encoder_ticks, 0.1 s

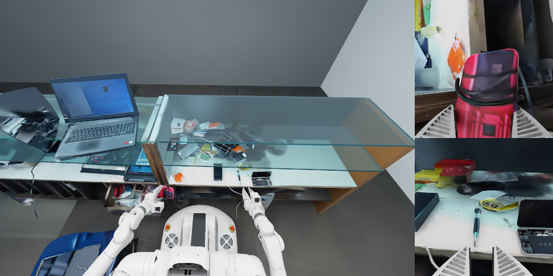R joints -111 -23 34 -155 46 -57 -4, 455 -319 476, 87 9 -48, 10 -99 1, 26. L joints 119 49 -25 -150 38 20 -46, 448 262 441, 76 -19 -63, -63 7 -78, 70. Camera -73 -58 1569, 68 1 -74, 1 -100 0
786,1790,2441,281,2570,1403,2004,26,3402,2603,1762,341,2480,2279,1524,70

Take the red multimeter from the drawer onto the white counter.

786,1790,2441,281,2570,1403,2004,28,3255,2655,1893,290,2487,2434,1439,60
